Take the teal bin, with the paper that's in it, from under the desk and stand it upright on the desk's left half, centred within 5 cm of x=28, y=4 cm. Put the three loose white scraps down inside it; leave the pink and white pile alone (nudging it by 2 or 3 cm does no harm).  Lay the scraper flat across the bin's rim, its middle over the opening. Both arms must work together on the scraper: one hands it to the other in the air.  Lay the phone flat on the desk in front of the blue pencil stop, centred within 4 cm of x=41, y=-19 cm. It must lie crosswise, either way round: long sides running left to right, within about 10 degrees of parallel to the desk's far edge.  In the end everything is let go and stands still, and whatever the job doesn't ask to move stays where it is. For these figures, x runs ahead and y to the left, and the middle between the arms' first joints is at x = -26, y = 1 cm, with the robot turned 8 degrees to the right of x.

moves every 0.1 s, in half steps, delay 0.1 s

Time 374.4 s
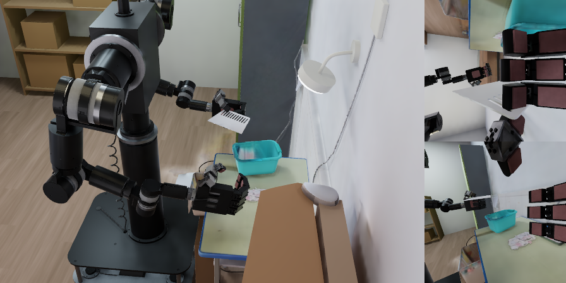C535 R518776593570446548547584527070e378759576 L526778704539422450440438551000e408764778

L550544476502512500500e581524505
L574558476506516497500e614526510
L590564480508518499500e634522509
L602560491510516501500e640510511
L603550505512512499500e638500511
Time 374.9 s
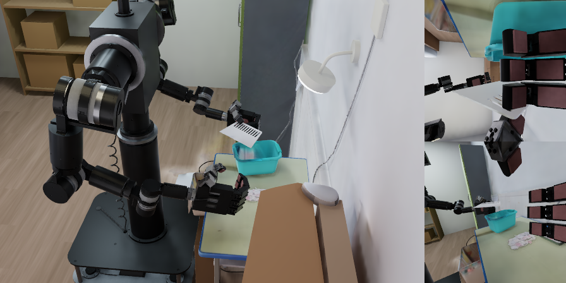C535 R518776593570446548547584527070e378759576 L546794698531425441449435556000e432767779

L598538513512510499500e622490511
L580522517508508501500e597486507
L550510513506504501500e555490506
L519504504e518496502
hold
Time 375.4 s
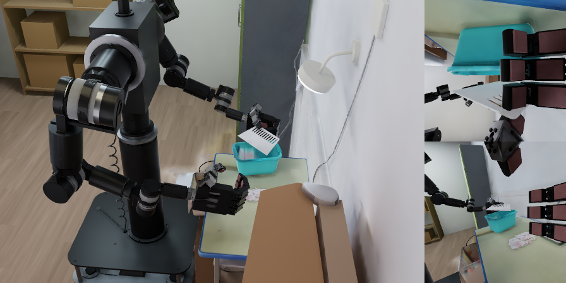C535 R518776593570446548547584527070e378759576 L563800701528430434453430554000e455766781

hold
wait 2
L500512500
L500524498
L500524496
L500524496
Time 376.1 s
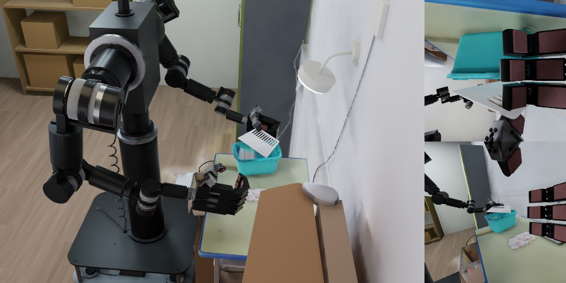C535 R518776593570446548547584527070e378759576 L563805701528430434452430554000e458765779

L502526498
L502516498
hold
hold
L497498508498500500514
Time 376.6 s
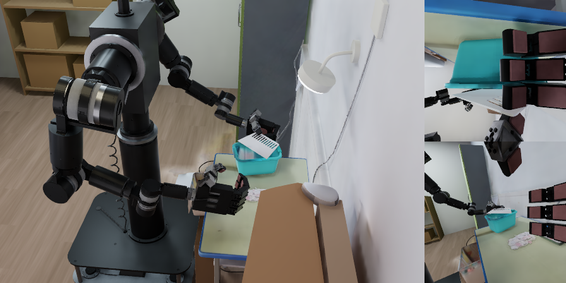C535 R518776593570446548547584527070e378759576 L563808700528430434453430554000e460764777

L496496515498500500509
L494502519502498500506
L492504521
L490508521502500500510
L488512521504500500509
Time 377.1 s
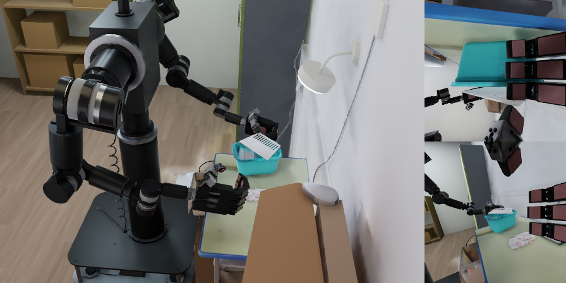C535 R518776593570446548547584527070e378759576 L561808705528430434452430553023e457765779

L490510517
L488510515502500500510
L486512516504500502511
L487512513
L485514512502502500508
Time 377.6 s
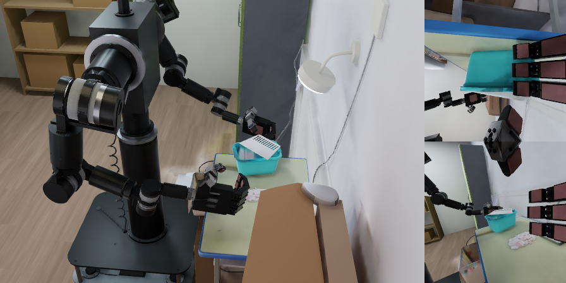C535 R518776593570446548547584527070e378759576 L558811709529432433452429551035e454766782

L485516514502500500509
L491512509
L494506515
L495500525
L497500528
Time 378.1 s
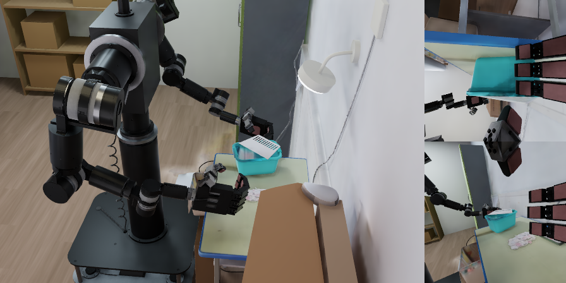C535 R518776593570446548547584527070e378759576 L555813714529433432452428551043e453766785

L497500527
L495500527
L495500527
L496500523
L493474547
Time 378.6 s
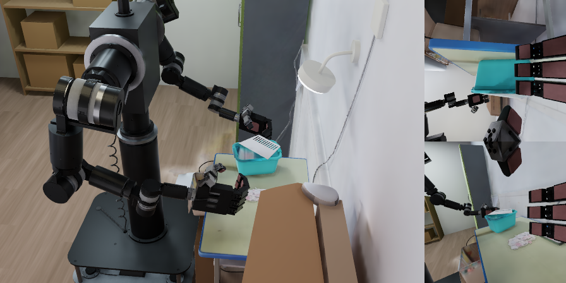C535 R518776593570446548547584527070e378759576 L555813721529433432452428551043e450766791

L490446572
L488446570504502500520
L489448564504502500520
L489448562502500498524
L489450562502500498519
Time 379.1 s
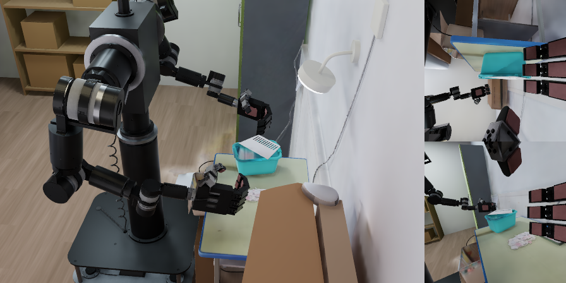C535 R518776593570446548547584527070e378759576 L552797740529433432452428551077e442763809

L494474535502500500505
L499498508
hold
hold
hold
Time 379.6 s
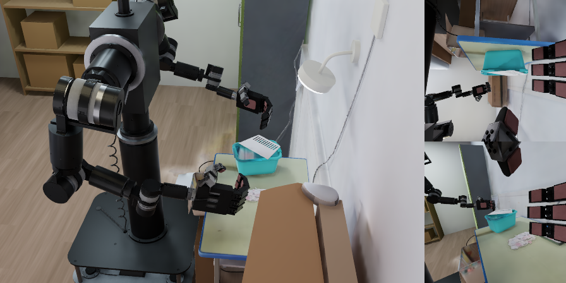C535 R518776593570446548547584527070e378759576 L552794744529433431452428550082e439761816

hold
hold
hold
hold
hold
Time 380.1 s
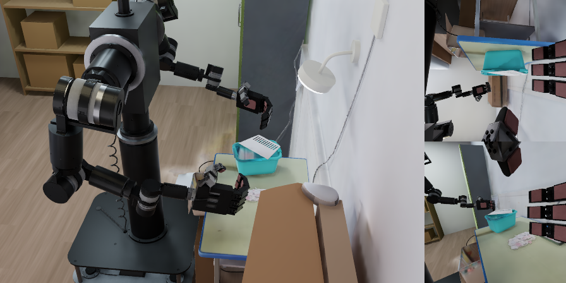C535 R518776593570446548547584527070e378759576 L552794744529433431452428550082e439761816

hold
hold
hold
hold
hold
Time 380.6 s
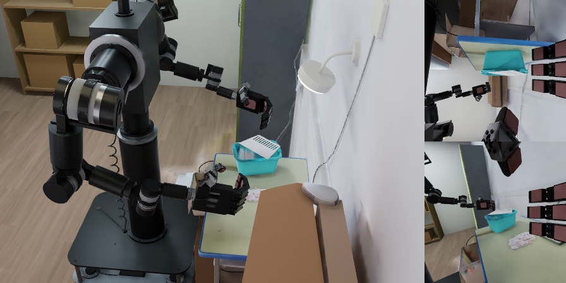C535 R518776593570446548547584527070e378759576 L552794744529433431452428550082e439761816

done
